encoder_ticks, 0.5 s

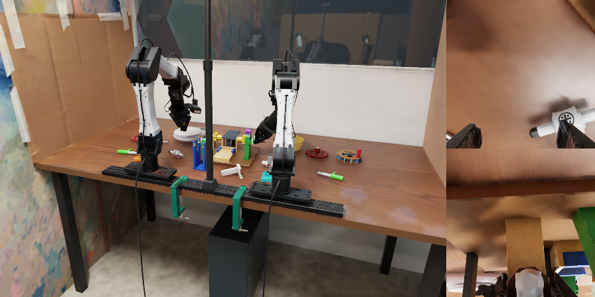R joints 11 118 82 -46 -38 101, 374 -66 78, -4 62 -79, -100 -5 1, 20. L joints 3 85 60 -52 3 45, 300 262 124, 22 -2 -98, -66 -74 -13, 50. Camera -982 -405 575, 88 32 -36, 34 -94 0
2179,3391,2976,1522,1614,3196,20,2082,3018,2732,1452,2077,2563,50

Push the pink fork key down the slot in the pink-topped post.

2193,3398,2993,1514,1625,3213,0,2380,2833,2491,1648,2143,2297,44
